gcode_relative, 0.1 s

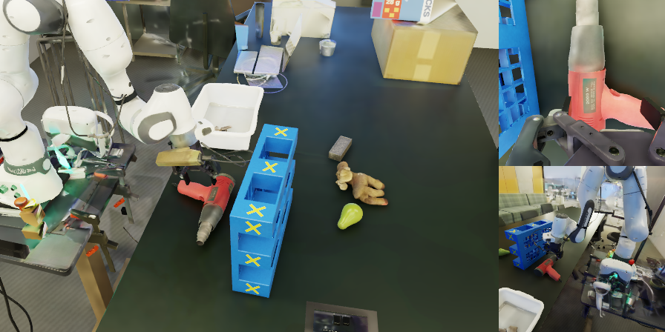R 498 97 120, 22 -2 -97, -97 10 -22, 89. Camera 804 -922 1062, -12 76 -64, 99 15 0

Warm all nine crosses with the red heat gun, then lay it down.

G91 G1 X0.2 Y-3.0 Z-0.3 A0.0 B-0.1 C0.2 S88.8
